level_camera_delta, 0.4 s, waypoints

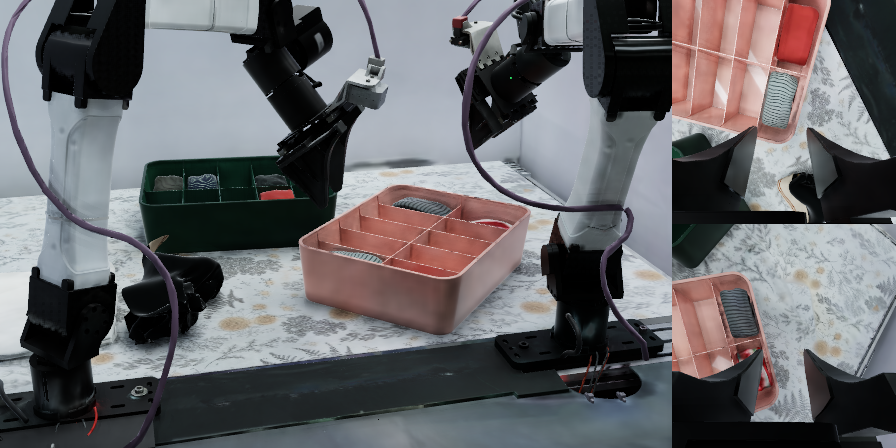R 224 351 1288, -46 62 64, 71 -18 68, 44. L -7 371 1083, 59 79 -14, -29 5 -95, 55. Camera 539, 0 36 93, 100 0 0

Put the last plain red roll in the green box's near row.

R500500500500500500501 L526499482482435518532
